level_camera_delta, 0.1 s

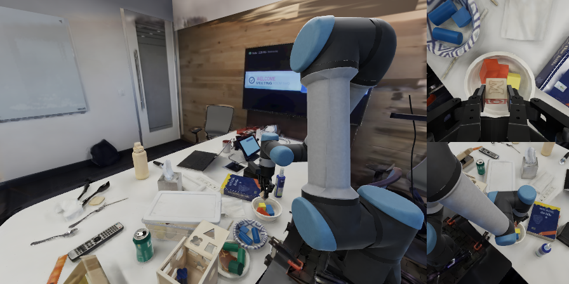R 260 539 711, 1 100 -7, -19 7 98, 28. Camera 684, 0 36 93, 100 -1 0

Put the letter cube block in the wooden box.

R397485462504496505472
